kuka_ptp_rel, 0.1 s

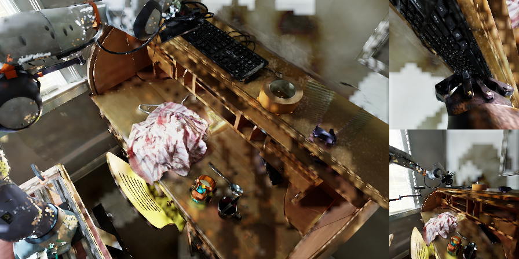R joints 20 19 -7 -86 0 149 -42, 802 185 458, 67 12 -73, -64 60 -49, 0. Camera 293 -465 978, 35 44 -83, 79 -62 0

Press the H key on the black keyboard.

PTP_REL {A1 1.17, A2 0.78, A3 -0.32, A4 1.40, A5 -0.71, A6 -0.84, A7 1.34}
GRIP(0.0)
